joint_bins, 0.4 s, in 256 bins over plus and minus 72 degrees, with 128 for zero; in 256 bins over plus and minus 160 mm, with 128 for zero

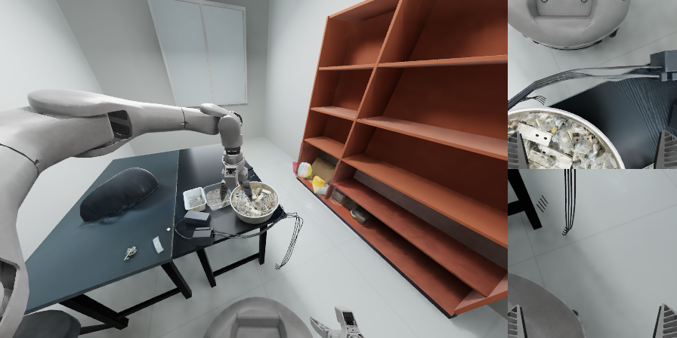R joints -105 -2 6 -117 1 -32 5, 203 -283 -177, 50 -2 -87, 0 -100 2, 119. L joints -51 34 107 -84 -1 -41 -77, 512 103 210, 0 0 -100, 0 100 0, 119. Base. Camera 48 23 675, 84 1 -54, 1 -100 0

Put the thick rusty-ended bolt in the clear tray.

128 128 128 128 128 128 128 253 128 128 128 128 128 128 128 253 144 124 128
